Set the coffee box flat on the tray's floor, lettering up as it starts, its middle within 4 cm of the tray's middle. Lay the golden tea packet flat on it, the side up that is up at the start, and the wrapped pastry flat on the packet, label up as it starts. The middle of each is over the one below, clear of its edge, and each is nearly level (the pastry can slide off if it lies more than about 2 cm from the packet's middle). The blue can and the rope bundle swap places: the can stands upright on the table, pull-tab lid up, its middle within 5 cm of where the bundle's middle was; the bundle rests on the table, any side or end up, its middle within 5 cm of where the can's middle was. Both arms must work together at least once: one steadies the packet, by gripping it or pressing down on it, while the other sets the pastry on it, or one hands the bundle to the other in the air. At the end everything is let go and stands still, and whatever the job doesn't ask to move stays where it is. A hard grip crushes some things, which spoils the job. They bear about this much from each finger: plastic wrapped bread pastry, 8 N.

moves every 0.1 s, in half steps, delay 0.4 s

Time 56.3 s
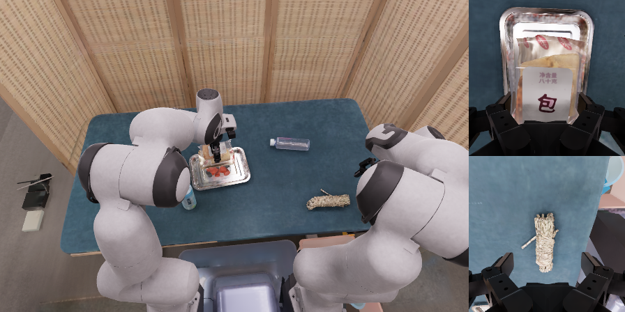C557 R614748373465594496511500401085e579618297 L476752413501600496524496403075e449625319

L492508499
L492492499
L492474497
L492436497
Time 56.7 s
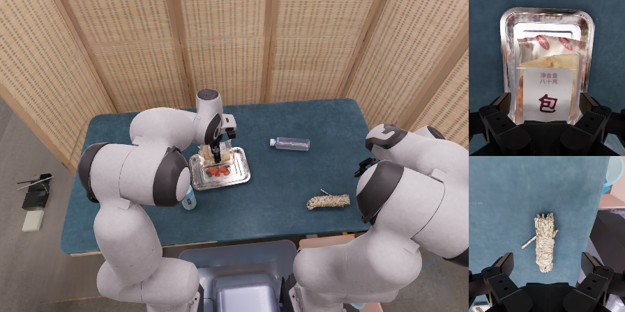C557 R614748373465594496511500401085e579618297 L476752413501600497524497403085e449625319

L492400497
L493376493
L493366489
L495386487
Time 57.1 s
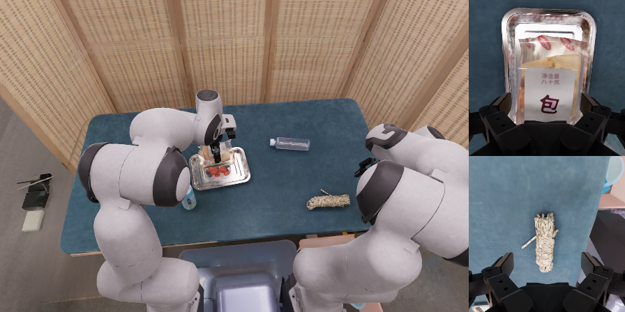C557 R614748373465594496511500401085e579618297 L476752414501600498524498403085e449625319

L496410484
L498446484
L499470486
L499484488
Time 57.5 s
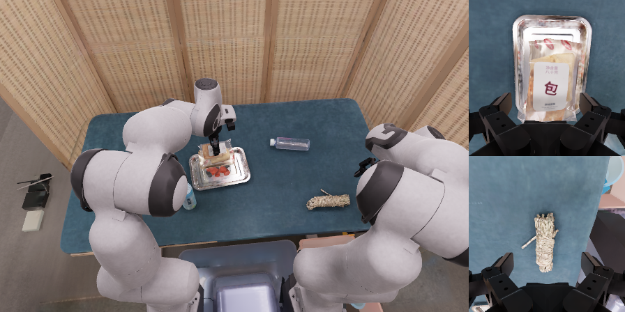C557 R614748373465594496511500401085e579618297 L476738415500600500524500403085e448622313

L499488488
L499488488
L499488488
L499488490
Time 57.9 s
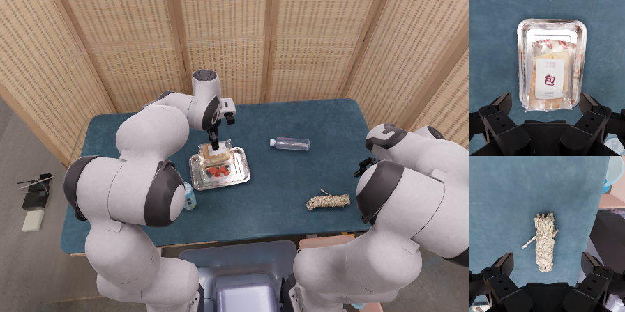C557 R614748373465594496511500401085e579618297 L475731415500600501524501403085e448620308

L499488494
L498488496
L498492498
L498496498
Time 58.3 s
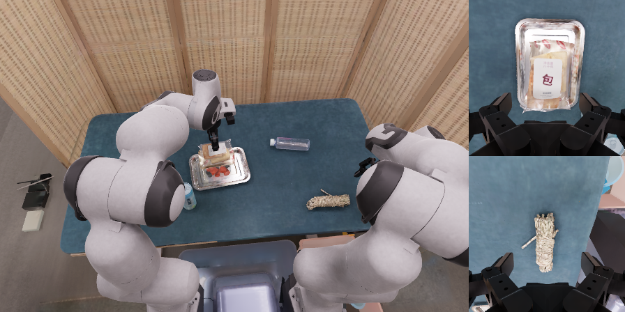C557 R614748373465594496511500401085e579618297 L476731414501600499524499403085e448620308

hold
L498504500
L500506500
L500506498
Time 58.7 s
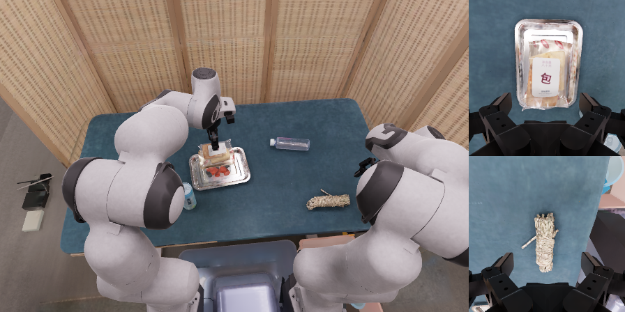C557 R614748373465594496511500401085e579618297 L476729413501600499524499403085e448620307

L500506498
L500506498
L500504500
L500504500
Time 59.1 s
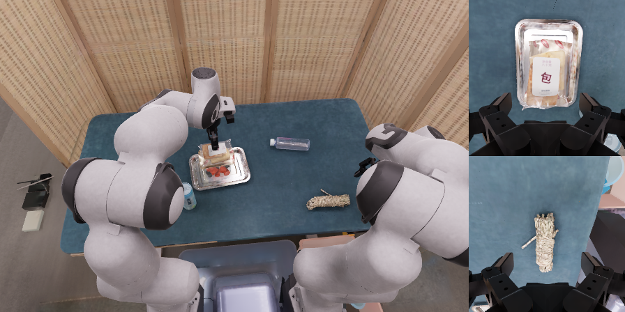C557 R614748373465594496511500401085e579618297 L475729413501600499524499403085e448620307

hold
hold
hold
hold
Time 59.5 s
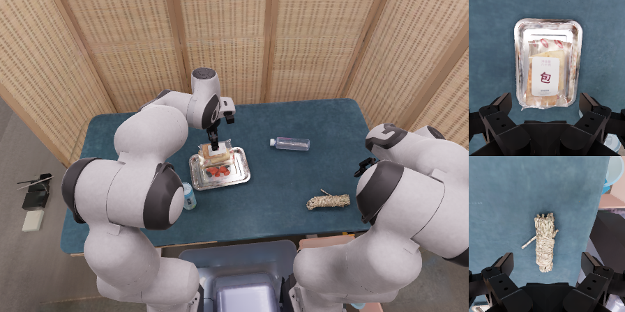C557 R614748373465594496511500401085e579618297 L475729413501600499524499403085e448620307

hold
hold
hold
hold
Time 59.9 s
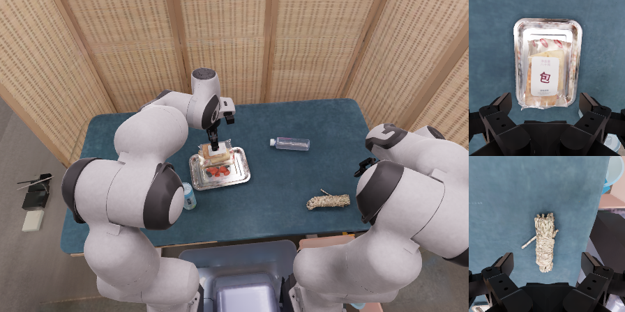C557 R614748373465594496511500401085e579618297 L475729413501600499524499403085e448620307

done
